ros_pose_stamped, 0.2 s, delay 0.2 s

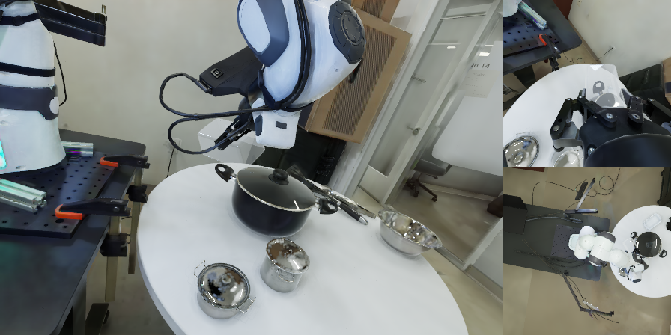R 393 33 252, -15 73 -66, 62 59 52, 79. Camera 278 -511 411, 30 88 -37, 94 -20 28
pose: {position: {x: 0.3925, y: 0.0334, z: 0.2516}, orientation: {x: -0.275, y: -0.869, z: -0.360, w: 0.199}}
gripper: {position: 0.0788}

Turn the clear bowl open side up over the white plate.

pose: {position: {x: 0.3996, y: 0.0653, z: 0.2866}, orientation: {x: -0.084, y: -0.915, z: -0.367, w: 0.144}}
gripper: {position: 0.0391}
